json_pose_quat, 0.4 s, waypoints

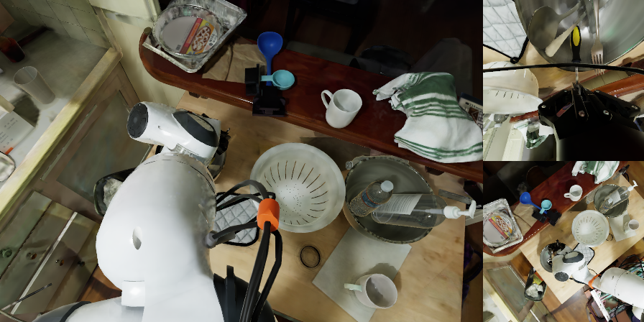R 540 299 162, 54 -19 -82, 47 88 11, 7. Camera 194 41 897, 37 21 -90, 51 -86 0
{"arm": {"position": [0.540, 0.299, 0.162], "rotation": [0.300, 0.247, 0.921, -0.022], "gripper": 0.007}}

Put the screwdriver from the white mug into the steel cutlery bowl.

{"arm": {"position": [0.541, 0.304, 0.144], "rotation": [0.301, 0.248, 0.920, -0.019], "gripper": 0.000}}
